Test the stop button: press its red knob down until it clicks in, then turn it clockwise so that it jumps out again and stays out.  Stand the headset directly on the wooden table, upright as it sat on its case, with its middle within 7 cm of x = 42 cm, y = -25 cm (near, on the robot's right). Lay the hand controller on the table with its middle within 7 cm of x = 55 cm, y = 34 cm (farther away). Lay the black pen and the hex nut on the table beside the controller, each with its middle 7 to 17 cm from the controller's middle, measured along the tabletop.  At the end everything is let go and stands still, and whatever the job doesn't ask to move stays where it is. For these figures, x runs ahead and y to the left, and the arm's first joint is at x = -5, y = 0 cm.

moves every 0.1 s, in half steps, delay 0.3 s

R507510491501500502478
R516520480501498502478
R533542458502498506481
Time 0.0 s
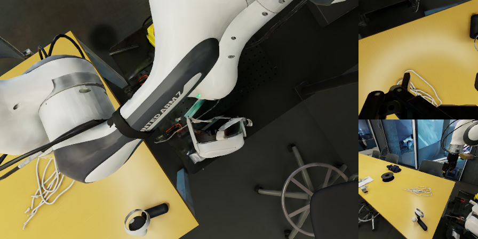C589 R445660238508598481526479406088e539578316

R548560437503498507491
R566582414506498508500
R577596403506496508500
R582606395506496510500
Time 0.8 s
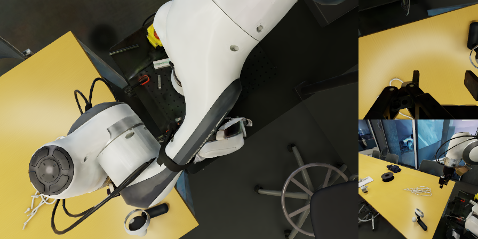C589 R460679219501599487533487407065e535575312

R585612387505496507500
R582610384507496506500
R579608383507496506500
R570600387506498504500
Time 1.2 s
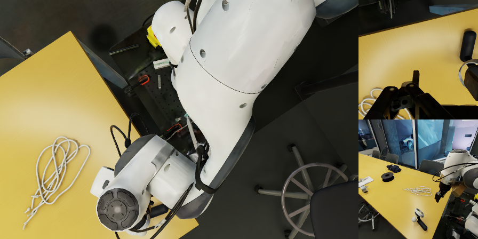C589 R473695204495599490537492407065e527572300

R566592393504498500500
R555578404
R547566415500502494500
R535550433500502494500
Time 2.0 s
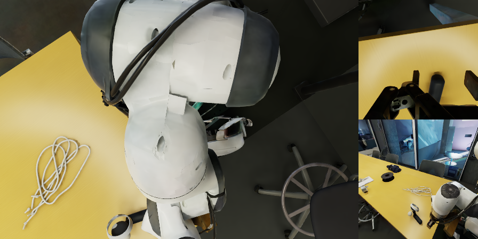C589 R491718181489599495542500409065e496574271

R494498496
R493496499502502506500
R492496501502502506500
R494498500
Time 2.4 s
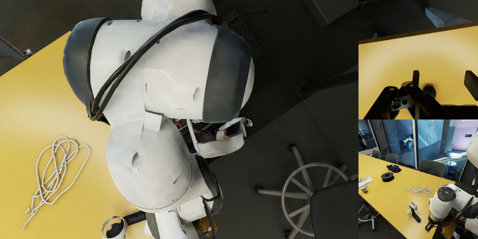C589 R493719179491599494542498409065e492576268

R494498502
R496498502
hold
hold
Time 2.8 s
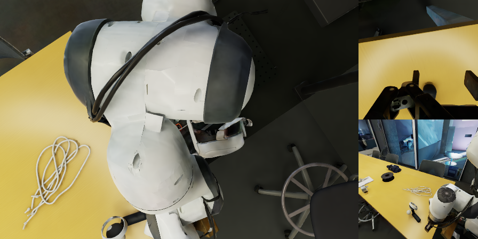C589 R492719178489599495541500409065e492576268

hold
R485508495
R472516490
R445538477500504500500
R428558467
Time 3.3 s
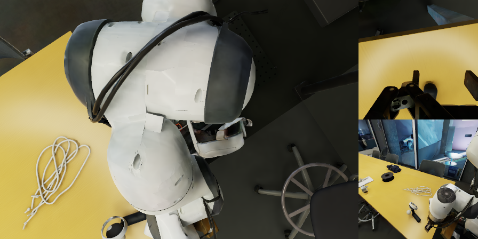C589 R492719178488599495541500409065e491576267

R415578457500504496500
R410594451501504491500
R425598451499504492500
R441600453499504492500
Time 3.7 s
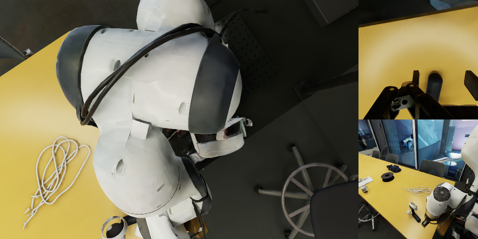C589 R480723176485599495540502408065e486579263

R463596457496504491500
R477592460496502491500
R491574467494502492500
R497560471495500493500
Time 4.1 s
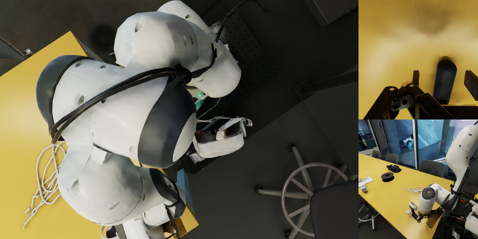C589 R467736172485599498537503407065e475588255

R503540477493500494500
R509522481493500494500
R512512486493500494500
R513508490493500494500
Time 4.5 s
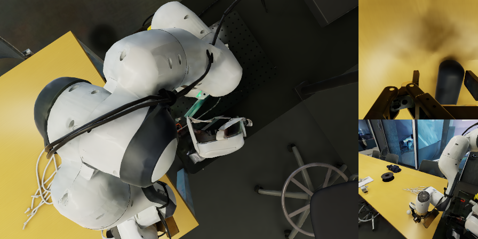C589 R463745169486599498536504407065e471595250

R512508493493498494500
R512508493495498493500
R512508497
R509506501
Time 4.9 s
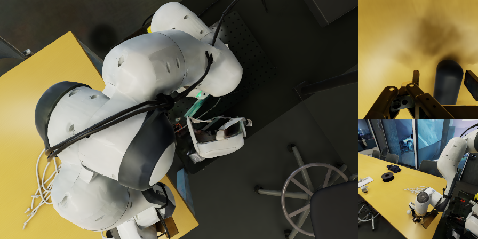C589 R463745168486599497536502407065e470596248

R505504502
hold
hold
hold
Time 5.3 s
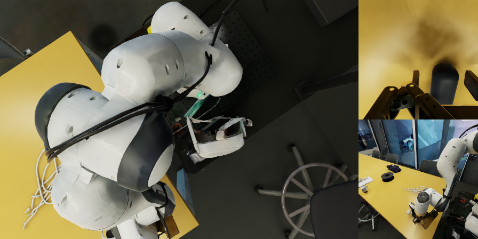C589 R465746167488599495537500407065e469597248

hold
hold
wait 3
R504498500
R504496498
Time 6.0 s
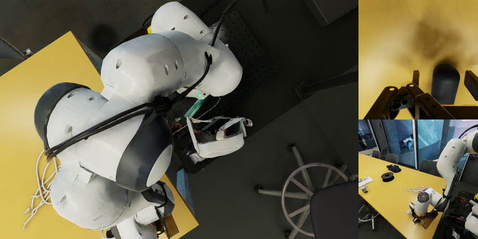C589 R464747167488599495537500407065e469597248

R502496499
hold
hold
hold
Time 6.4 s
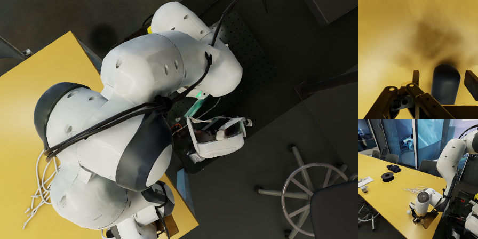C589 R465747167489599495537500407065e469597248

hold
R498498501501500502460
R498498501501500502460
R500498500501500502460
R500498500501500502460
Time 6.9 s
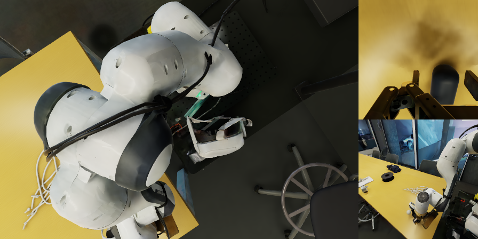C589 R465746167489599495537500407062e469597248

R499500503501500502460
R499500503501500502463
R499500503501500502463
R499500503501500502463
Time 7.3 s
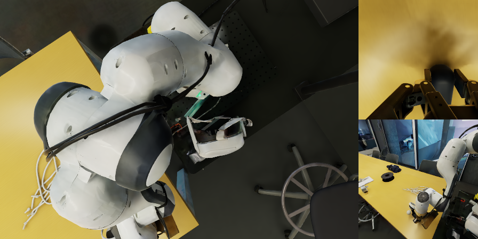C589 R465746167489599495537500407037e469597248

hold
hold
hold
hold
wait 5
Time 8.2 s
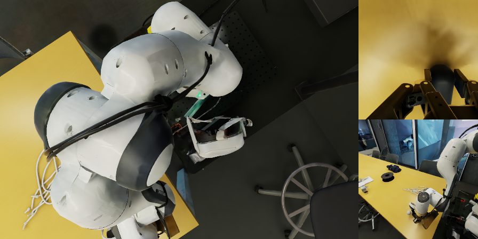C589 R465746167489599495537500407037e469597248

R495484498
R493466494
R486434482
R481406471
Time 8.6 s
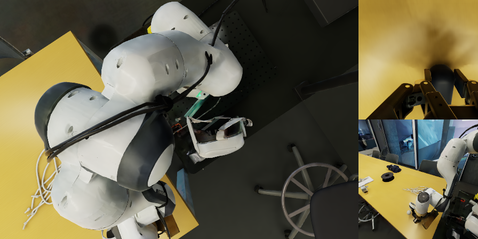C589 R465746168488599496537500407037e470596249

R467400451
R449408434
R435444416
R427480402500498494490
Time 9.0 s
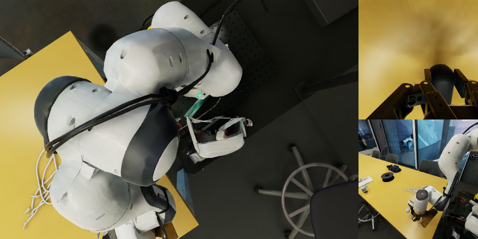C589 R462736164486599496536501407037e472593251

R436526408501498491490
R449562413500498489490
R468594433500498489490
R480610447500498489490
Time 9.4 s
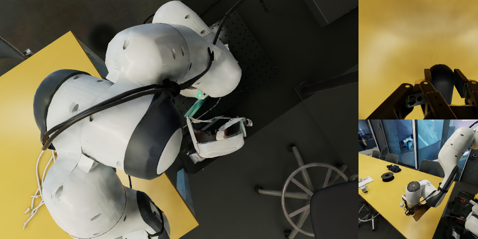C589 R451726154483598495536502407037e471593251

R488600460501496491490
R489582463498496494490
R491560467496496495490
R492544471494496496490
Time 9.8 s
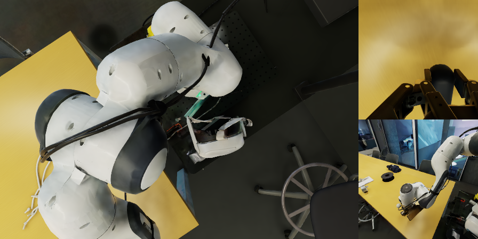C589 R447738149486599497535502406037e467602245

R495530472494496496490
R496522476494496496490
R495518478494496496490
R496518480494496496490
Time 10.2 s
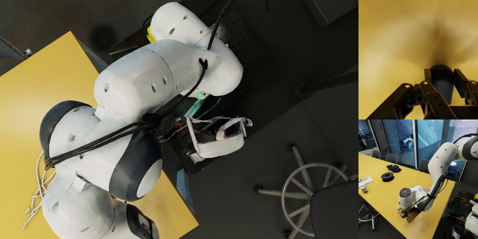C589 R447744148487599498535503407037e465607242

R496518480494496496490
R496518480494496496490
R498518484496498495490
R497514488
